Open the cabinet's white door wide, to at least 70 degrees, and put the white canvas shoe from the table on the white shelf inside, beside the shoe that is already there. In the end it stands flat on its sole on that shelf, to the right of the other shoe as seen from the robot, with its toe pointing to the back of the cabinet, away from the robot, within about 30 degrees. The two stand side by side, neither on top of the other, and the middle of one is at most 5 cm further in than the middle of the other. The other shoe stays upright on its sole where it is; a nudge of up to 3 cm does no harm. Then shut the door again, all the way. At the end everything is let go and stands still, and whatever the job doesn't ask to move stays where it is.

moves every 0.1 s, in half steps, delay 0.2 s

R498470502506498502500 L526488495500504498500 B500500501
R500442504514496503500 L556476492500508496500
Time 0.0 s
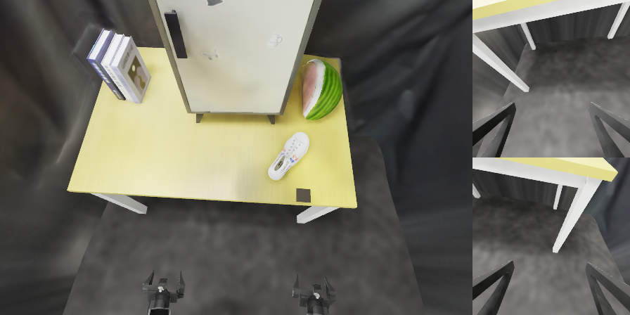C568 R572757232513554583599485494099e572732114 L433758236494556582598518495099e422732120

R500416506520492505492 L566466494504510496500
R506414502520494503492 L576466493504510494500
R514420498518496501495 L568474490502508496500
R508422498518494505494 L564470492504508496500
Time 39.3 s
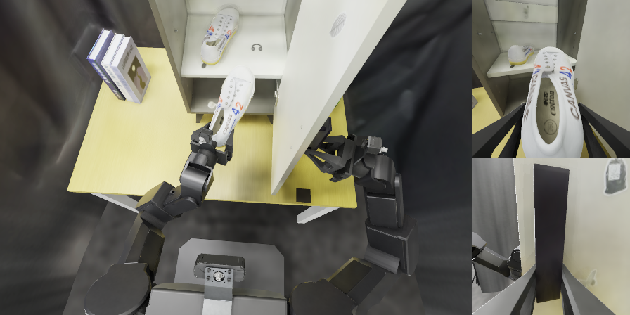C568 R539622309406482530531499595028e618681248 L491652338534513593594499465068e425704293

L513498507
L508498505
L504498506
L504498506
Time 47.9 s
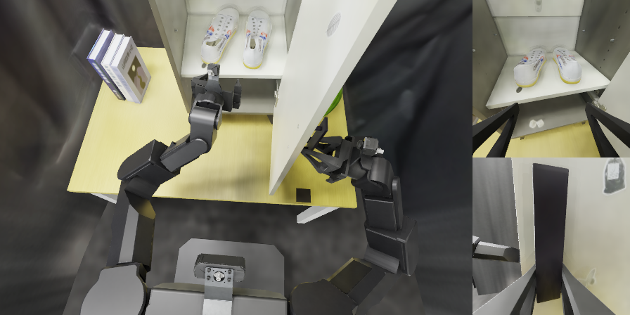C568 R535622310409483536537500593028e617682250 L488644371522527594597501477090e418672309

R430500508500508500500 L439528471498500498500
R425500510500508500500 L438530475498498498500
R423500515500510500500 L440530477496498498500
R423500521500512500500 L440532479496498498500e441514465
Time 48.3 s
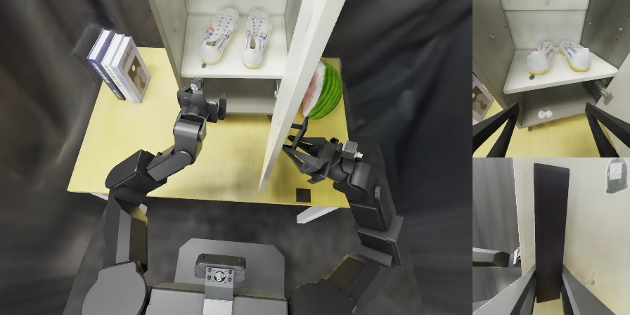C568 R526622311412483543544499590028e614683255 L478648366521527594597502478090e408676305

R426500524500512500500 L438530479498496498500
R426498528498512500500 L436532479
R428498532498514500500e432504576 L440534479498498498500
R431498536500514502500e428502572 L438534481496496498500
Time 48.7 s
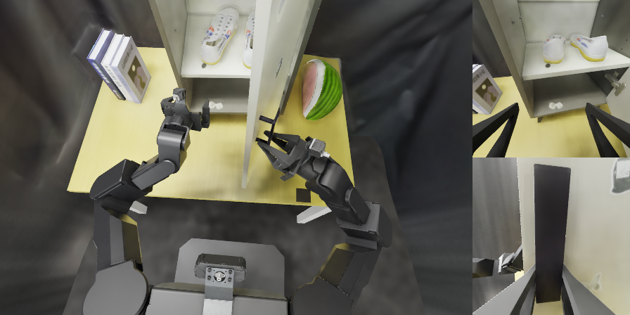C568 R511622315417482553554499584028e604684269 L465655362518528594598502480090e396680296

R433498540498512502500 L436532481
R433500544498512500500 L438530481498496498500
R434498548498514500500 L436532479
R436500554498516500500 L438532481498496498500
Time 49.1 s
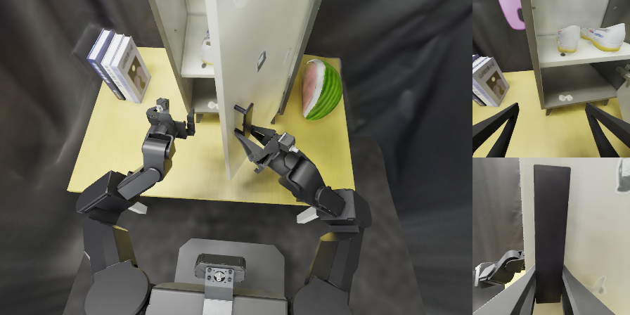C568 R499622321423481561563499578028e591684282 L452661358516528595599502483090e385683287

R440498555498516500500 L434532481496494498500
R441500559496514498500 L440532481
R443500563496516498500 L440526481498496498500
R445500567498518500500e429488536 L447526484
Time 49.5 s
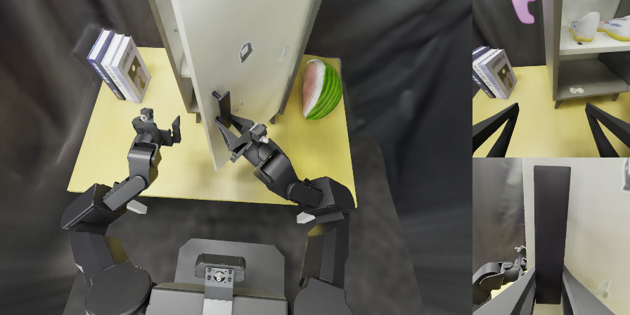C568 R487622330430481569570499571027e578681291 L440667355514529595599501485090e376684276

R448502569498516500500e430490532 L455522486
R452502570496516500500 L463518489498496500500
R458502572496518498500 L465516489e485508465
R458502576498518498500 L473512492e490508471
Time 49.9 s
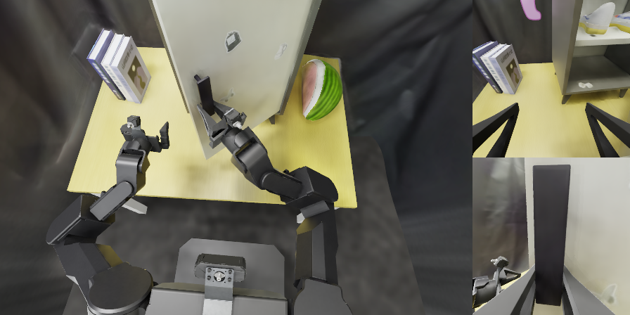C568 R477622340437481575577499564027e566679298 L431671352512530595599501487090e370684266

R460504578498520498500 L473514494
R464504579496520498500 L477512494
R468504579496520498500 L480510496498496498500
R471504585498520498500 L488508497
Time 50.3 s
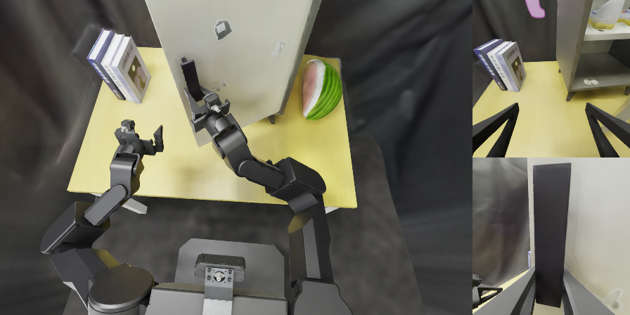C568 R470622352445481582583500556027e556675302 L427673351511530595599502488090e367685261

R475504586498520498500 L496502498
R481504582498520498500
R482504580498520498500
R492504553498514498500
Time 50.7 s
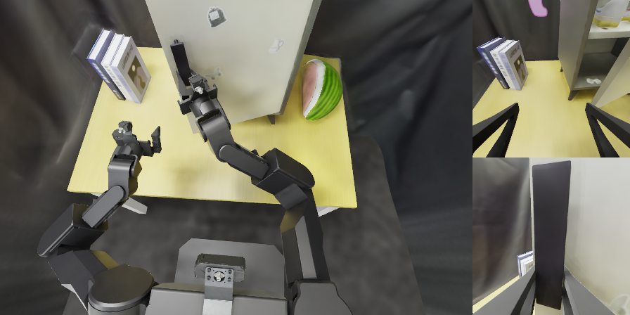C568 R464622366454481587589500546027e547671304 L425674350510530595599502489090e366685260

R496504544498512498500
R491500543500510498500
R497504542498510498500e487466507
R499502536498510498500e491466507
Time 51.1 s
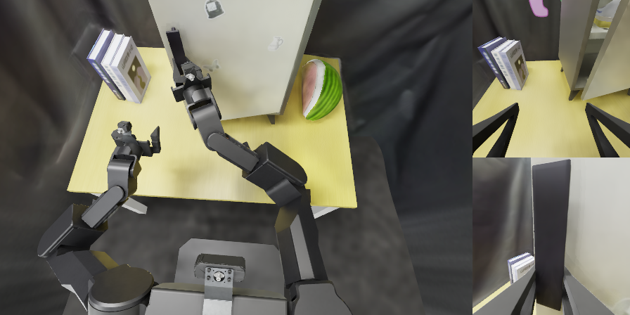C568 R461622374461481590592500540027e542667306 L425674350510530595599501489090e366685260

R498498530500508498500
R498500528500508498500
R500502526498506498500
R500502522498506500500
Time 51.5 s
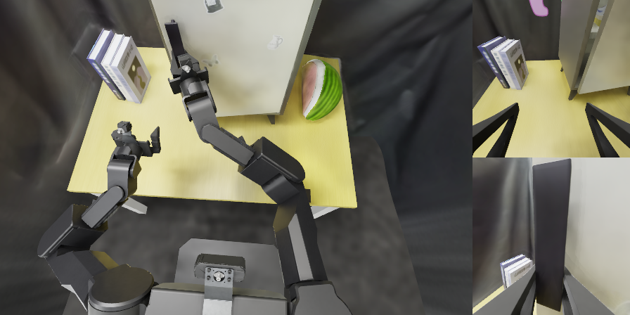C568 R461622380464482592593500536027e539663307 L425674350510530595599501489090e366685259

R500502522e494472504
R502502520e498470504
R501498518502506496500
R501498516502506498500
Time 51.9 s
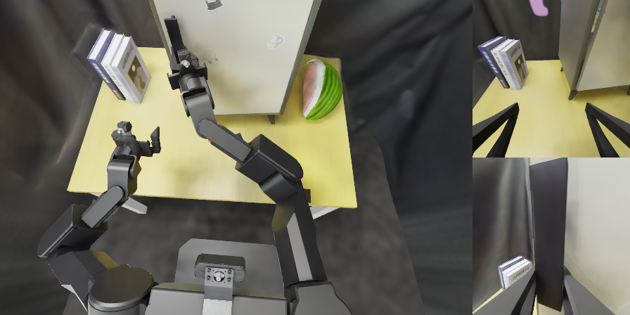C568 R460622382466482592594502535027e538661307 L425674350510530595599501489090e366685259

R501500516500506498500
R501500512
R501500508e498484502
R502500506e500486502
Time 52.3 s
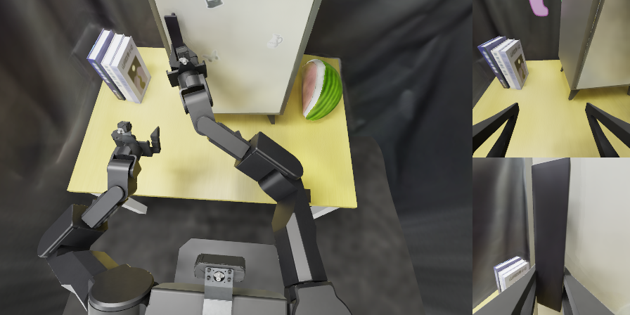C568 R460622384467482593594501533027e537659308 L425674350510530595599501489090e366685259

R502498504
hold
hold
hold
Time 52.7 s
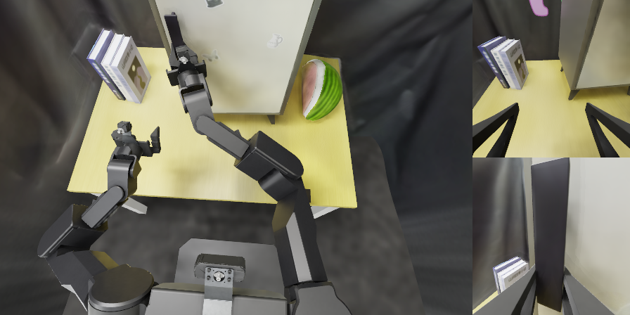C568 R460622385468482593594501533027e537657308 L425674350510530595599501489090e366685259

R502498502500502498526
R502498500500502500526
R508502479500500500517
R513508459
R512506443
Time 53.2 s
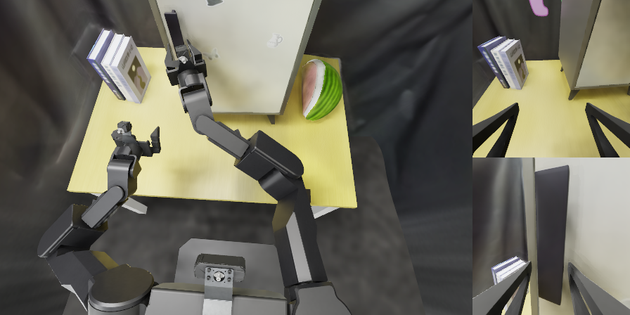C568 R462623385470484594595500530051e538657308 L425674350510530595599501489090e366685259

R497512442502494502500e526510498
R491516459e516504499
R493512466
R497504468
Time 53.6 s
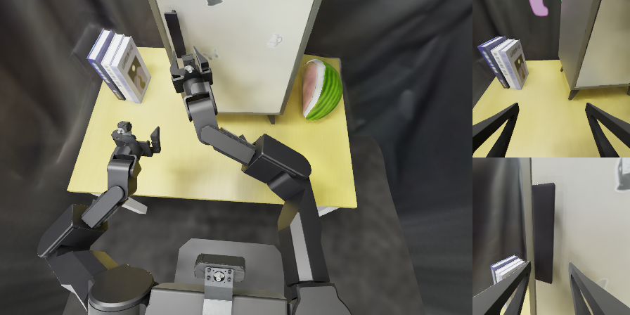C568 R465623378470482594595499530052e543658308 L425674350510530595599501489090e366685259

R496506470
R496506472
R496512476
R498512476
